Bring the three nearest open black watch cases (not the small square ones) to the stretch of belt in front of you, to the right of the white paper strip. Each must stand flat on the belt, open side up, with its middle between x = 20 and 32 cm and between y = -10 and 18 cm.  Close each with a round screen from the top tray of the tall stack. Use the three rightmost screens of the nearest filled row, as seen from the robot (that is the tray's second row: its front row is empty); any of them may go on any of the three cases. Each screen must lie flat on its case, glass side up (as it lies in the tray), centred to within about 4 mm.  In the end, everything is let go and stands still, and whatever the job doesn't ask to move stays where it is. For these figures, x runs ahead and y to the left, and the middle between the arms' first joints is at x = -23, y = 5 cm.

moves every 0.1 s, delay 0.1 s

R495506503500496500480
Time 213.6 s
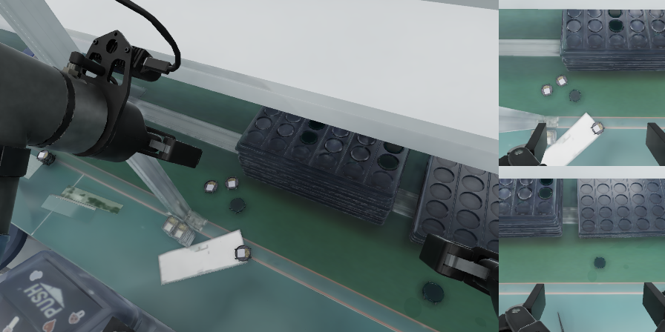C556 R551595274524589540588498453088 L457597323521590539589500454088

R489512506500493500480
R478525512500485500481
R471532516501481500500
R461544521501473500500
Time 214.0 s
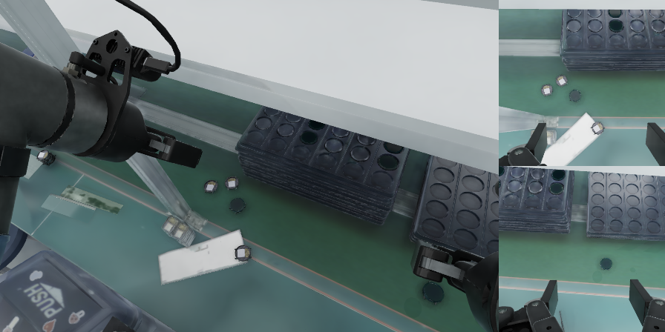C556 R546600276519589542593498463068 L457597323521590539589500454088

R455550523501470500500
R451555525501467500500
R451555525501467501500
R451556526500467501500
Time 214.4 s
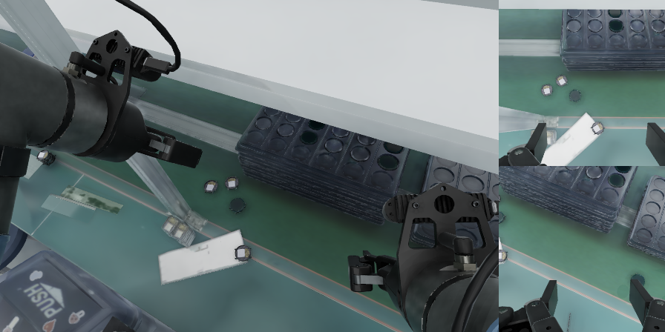C556 R528620285499588548600498505068 L457597323521590539589500454088

R450556526500467501500
R450556526500467500500
R451556525501467500500
R451556524500467500500
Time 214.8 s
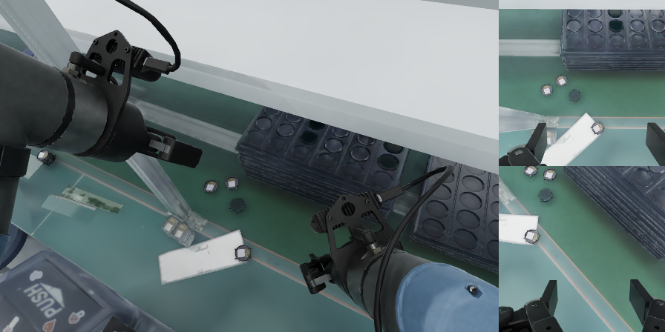C556 R510640294480588544589498545068 L457597323521590539589500454088

R451556524500467501500
R451556524500467501500
R452557524500467501500
R452557524500467501500
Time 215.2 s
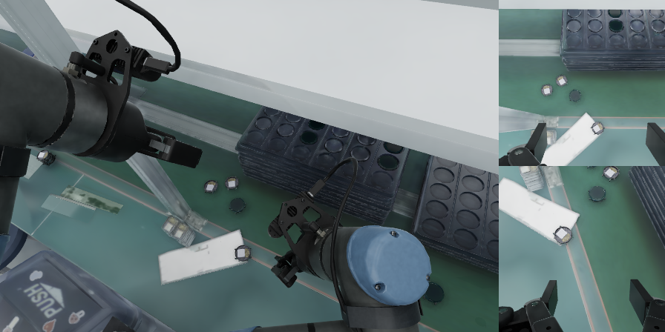C556 R492661303463587532564499577068 L457597323521590539589500454088

R452556524500467501500
R453556524500469501500
R454557522500470501500
R461553519500476501500
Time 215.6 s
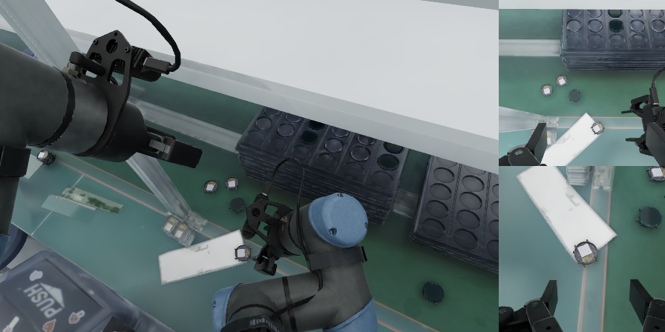C556 R477678310454587517533500594068 L457597323521590539589500454088

R467548515500480500500
R478536509500489500500
R485528505500493500500
R494514502
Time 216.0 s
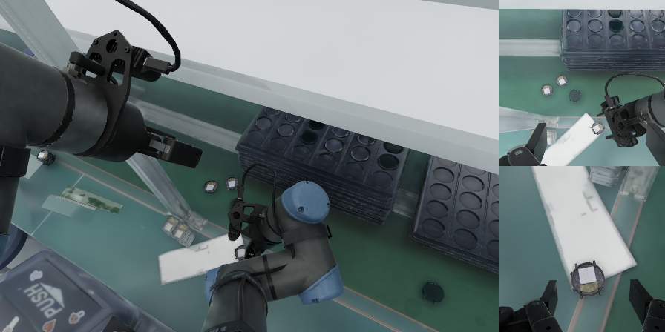C556 R466695315451587506511500599068 L457597323521590539589500454088

R497506501
hold
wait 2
R496504500
R492508499
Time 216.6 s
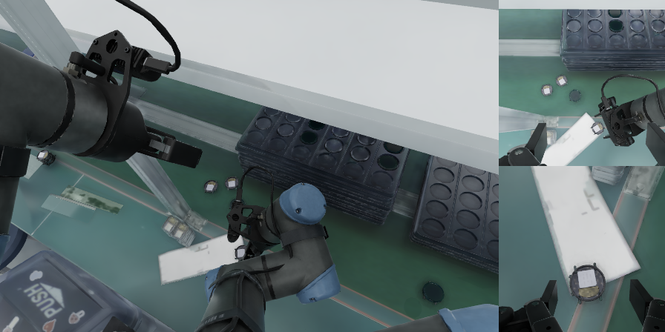C556 R465697315451587505510500599068 L457597323521590539589500454088

R490517498
R490521497
R494521498
R496516499
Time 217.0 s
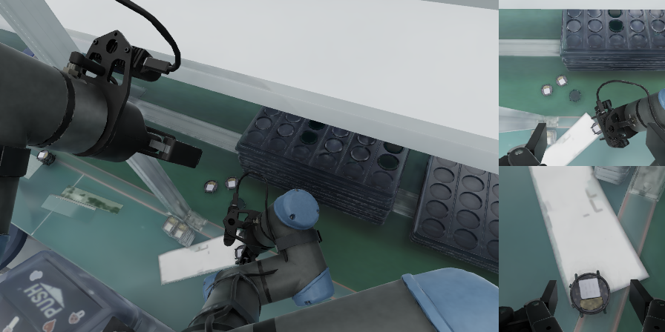C556 R462702314450587505510500599068 L457597323521590539589500454088

R499510499
R499507499
R500502499500500500460
R501500499500500500460
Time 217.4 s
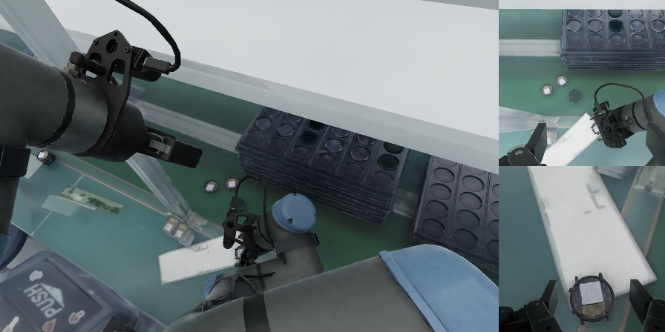C556 R461706314450587505510500599068 L457597323521590539589500454088

R501499499500500500460
R501499499500500500460
R500500500500501500460
R500500500500501500460
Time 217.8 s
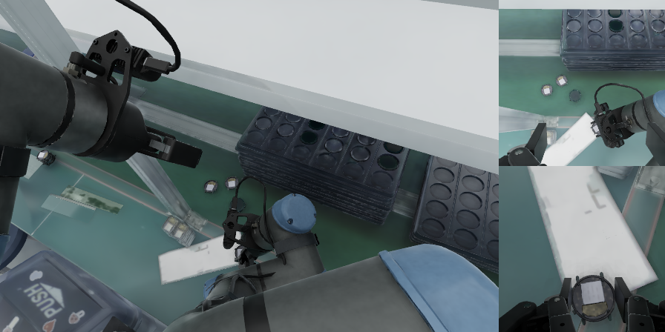C556 R461705314450587505510500599042 L457597323521590539589500454088

R500500500500500500460
hold
hold
hold
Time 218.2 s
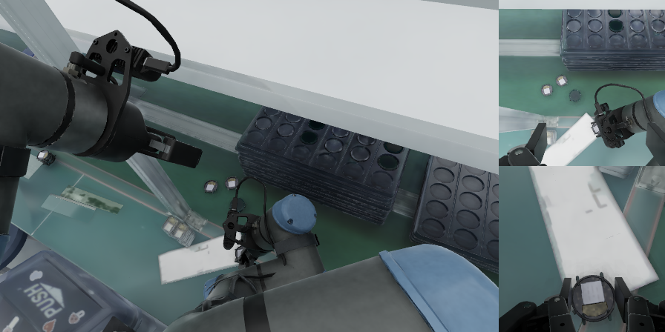C556 R461706314450587505510500600042 L457597323521590539589500454088

hold
R501492501
R502484501
R510474502500501500490
R517472504500502500490
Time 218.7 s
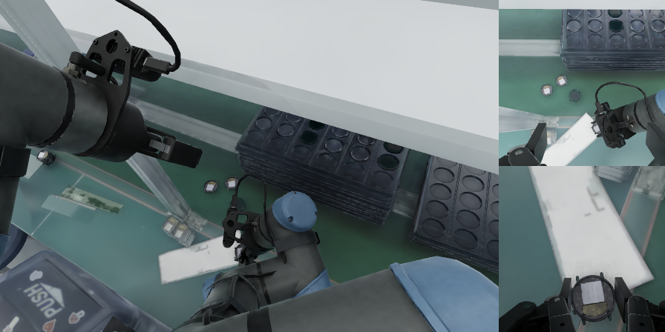C556 R462702314450587505510500599042 L457597323521590539589500454088

R535478508500504500490
R547487510500505500490
R561497512500507500490
R565501513500507500490
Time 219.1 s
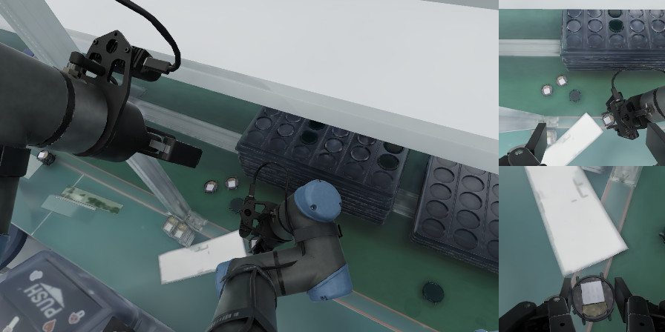C556 R475695317451587508515500599042 L457597323521590539589500454088

R558509512500506500490
R547515510500504500490
R527523505
R517527503500502500490
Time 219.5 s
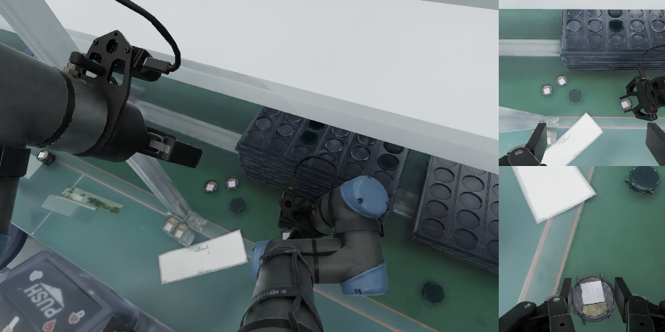C556 R495699322452587512523500597042 L457597323521590539589500454088

R505524500
R503518499
R501509499
R501505499
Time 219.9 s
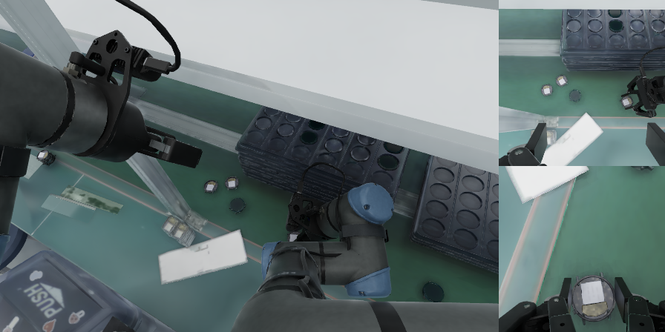C556 R497706322452587512524499597042 L457597323521590539589500454088

hold
hold
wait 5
R498493501500500500514
R496486501500500500512
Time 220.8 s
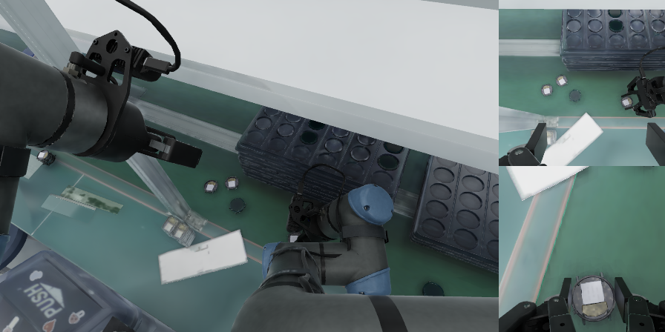C556 R497706322452587512524500597042 L457597323521590539589500454088

R484478508500499502512
R472476513501498503509
R454482522501497505514
R444488526502496505514
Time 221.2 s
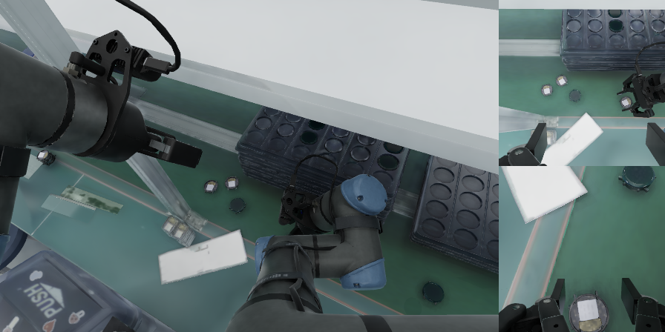C556 R488699326449585511522500598054 L457597323521590539589500454088

R436496531502496506514
R435500531501496506500
R435504532501496506500
R436505534501496505500
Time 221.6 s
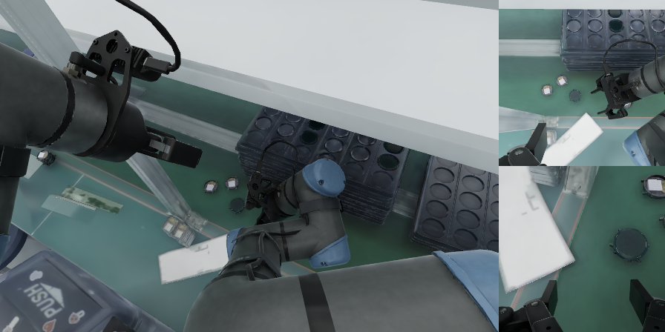C556 R468698335443582510517500598068 L457597323521590539589500454088

R438507537501497505500
R440508540500497504500
R448509542500498502500
R454508542
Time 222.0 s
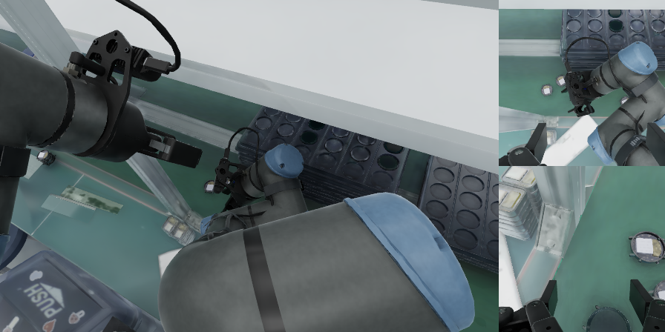C556 R447701349438578508513500599068 L457597323521590539589500454088

R469502538499501496500
R479495533499502492500
R495483524498504487500
R503475518498505484500
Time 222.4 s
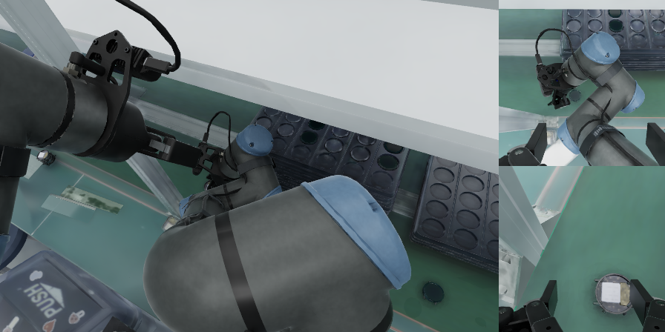C556 R436701363445583508515500599068 L457597323521590539589500454088

R508476511497506485500
R507485507498505487500
R503499503498503492500
R500506503499501495500
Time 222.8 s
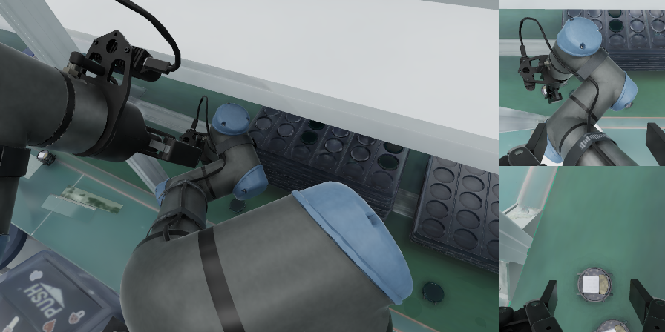C556 R439695366461592509521500598068 L457597323521590539589500454088

R498507502
R499505500
hold
hold
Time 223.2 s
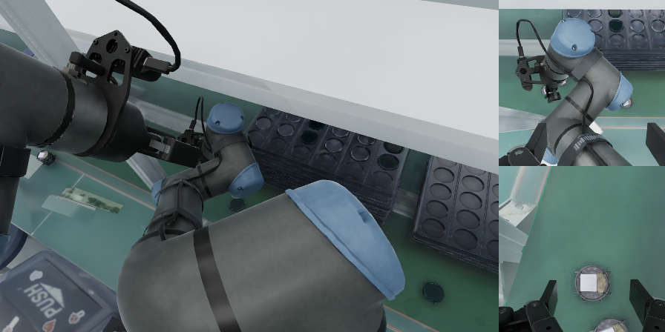C556 R438697366462592508521500598068 L457597323521590539589500454088

R497505500
R495511501
R494520502
R493524503
R495521502
R496516501
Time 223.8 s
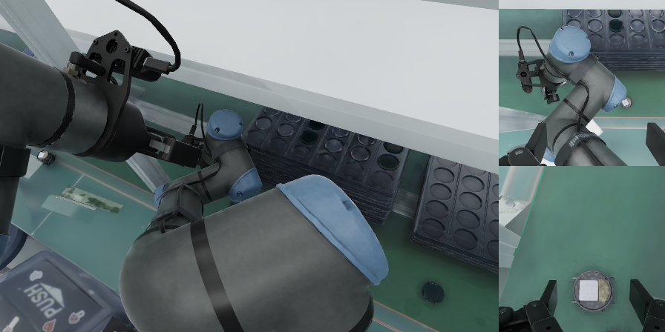C556 R436705367462592508521500598068 L457597323521590539589500454088

R498509501
R499506500
R499501500501500500460
R500498500501500500460
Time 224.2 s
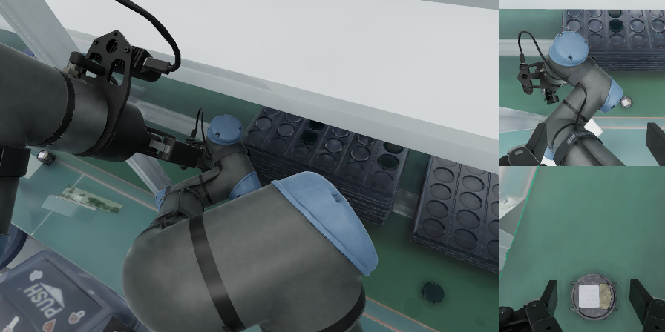C556 R436707367462592508521500598068 L457597323521590539589500454088

R500499500500500500460
R500498500500500500460
R499498501500500500460
R500499500500500500460
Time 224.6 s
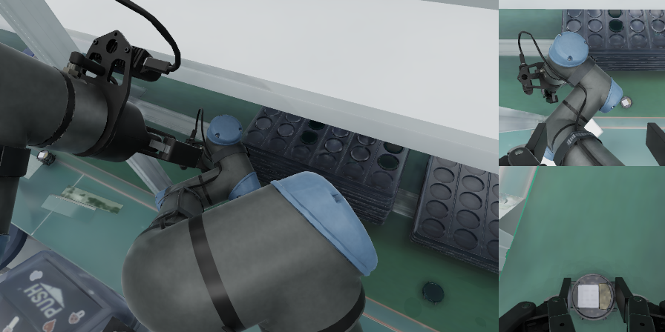C556 R436707367462592508521500598043 L457597323521590539589500454088

R500498500500500500460
hold
hold
hold
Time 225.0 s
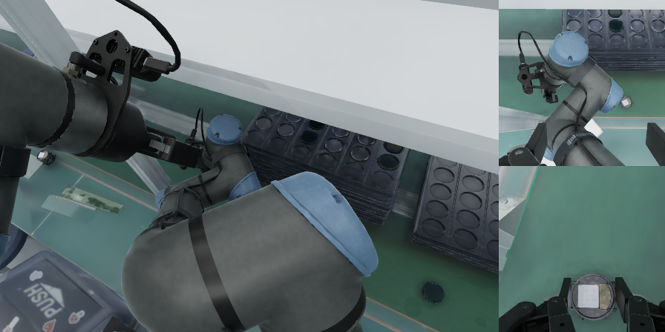C556 R436707367462592508521500598043 L457597323521590539589500454088

hold
R499493500
R499485500500501501490
R497482498501502506490
R496485497502503510490
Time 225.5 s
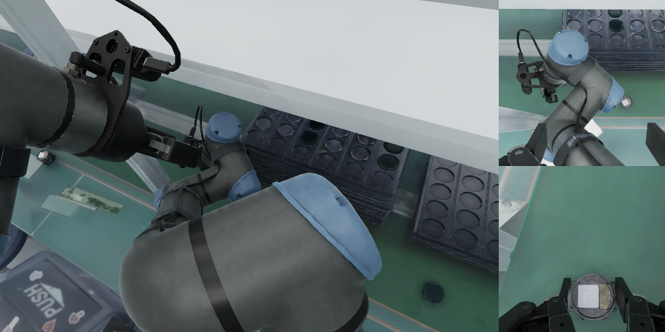C556 R435703367460591509522500597043 L457597323521590539589500454088

R497496492504506515490
R497502489505508517490
R506503480505512515490
R514501473503514512490
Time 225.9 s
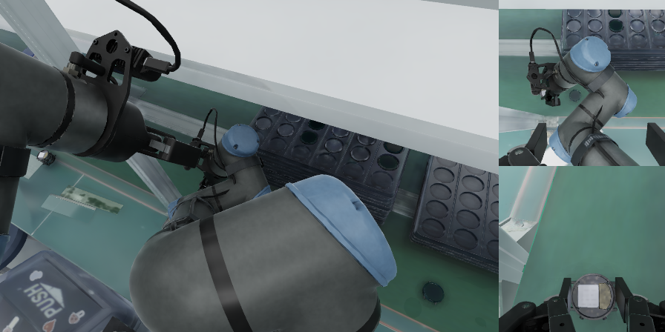C556 R434701364446583517529500596043 L457597323521590539589500454088

R533494466501520504490
R544488464499523499490
R559488467496525493490
R565491471495525492490
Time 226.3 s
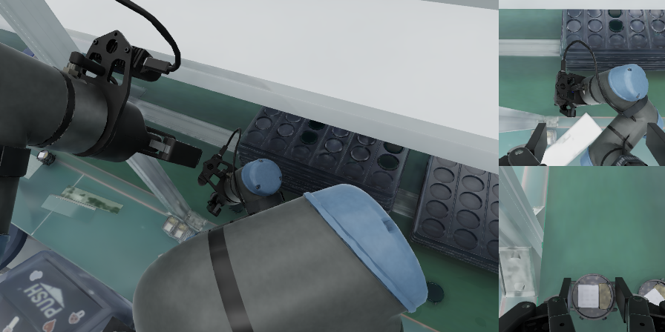C556 R446699352449580531552500586043 L457597323521590539589500454088

R570496476493525491490
R571498477491525491490
R565506481491522492490
R559511483491519493490
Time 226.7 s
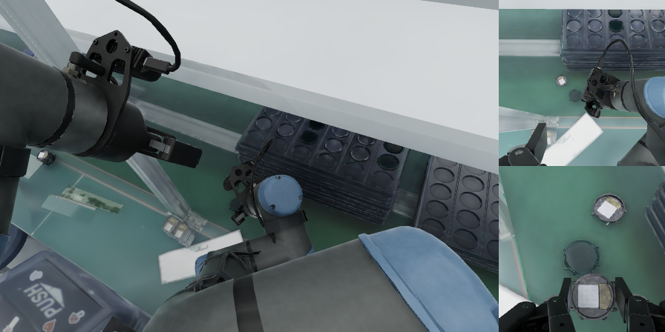C556 R474698343471589536578500563043 L457597323521590539589500454088

R540519488494513495490
R526521493496509497490
R510520497498504499490
R506516498
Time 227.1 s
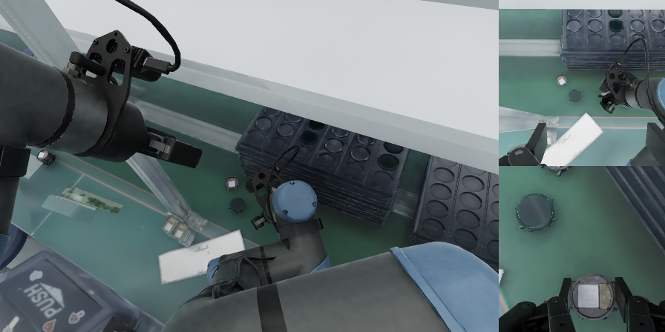C556 R485705340480592534585500552043 L457597323521590539589500454088

R502508499
R501504500
hold
hold
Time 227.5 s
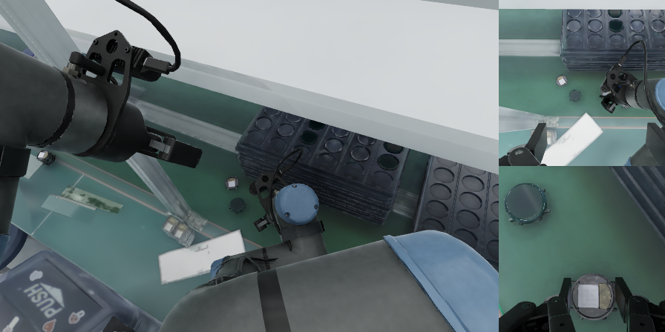C556 R485706340480592533585500552043 L457597323521590539589500454088

R499494500500500500514
R499487501500500500512
R493475506501503500512
R488470510501506500508
